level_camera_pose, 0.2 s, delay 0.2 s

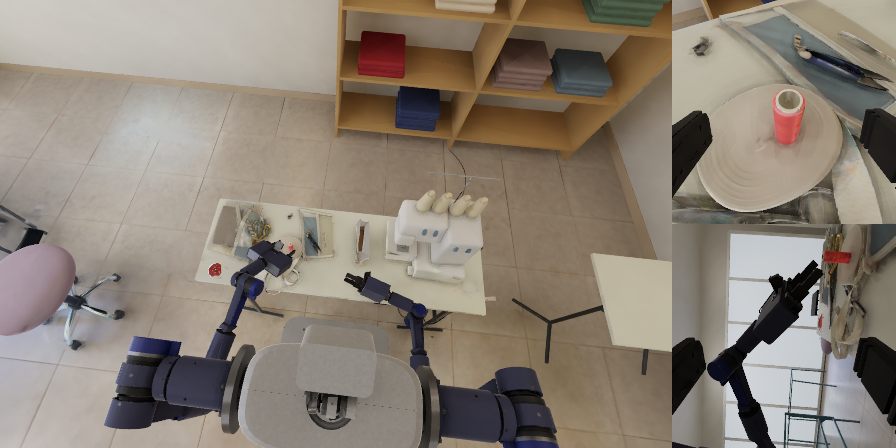R 72 1188 364, -91 -6 40, -3 100 7, 67. L -178 1230 502, 44 61 65, 83 0 -56, 67. Camera 1312, 2 90 44, 100 -2 0
R518797341409494540497600507067 L456807376544561565583500444067

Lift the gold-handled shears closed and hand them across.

R517797341408495539498600506065 L455807375544561565583499444068
